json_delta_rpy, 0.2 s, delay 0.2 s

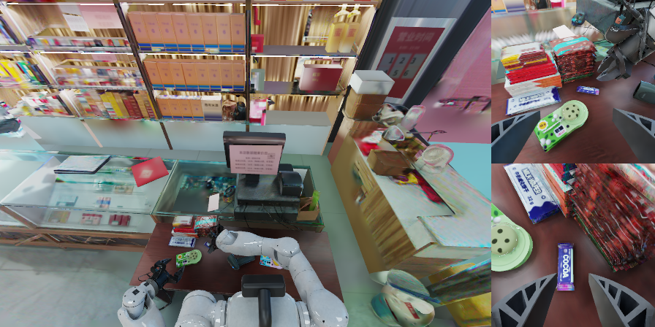R 408 254 80, 30 45 -84, 83 -55 0, 34. L 249 412 216, 75 -31 -59, -37 -93 1, 90. Camera -67 49 1290, 70 0 -72, 0 -100 0

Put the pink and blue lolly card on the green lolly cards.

{"right": {"position": {"x": -6.5, "y": -27.9, "z": 10.7}, "rotation": {"roll": 0.8, "pitch": -0.1, "yaw": -2.7}, "grip": 0.93}}
